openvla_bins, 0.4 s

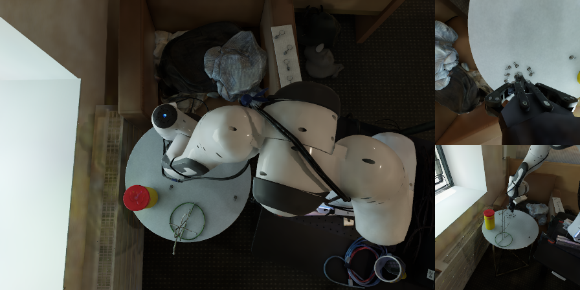R -146 -21 1054, -2 16 99, -50 85 -15, 12. Camera 1011, 0 -15 -99

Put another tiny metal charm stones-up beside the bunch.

116 111 133 128 129 130 0
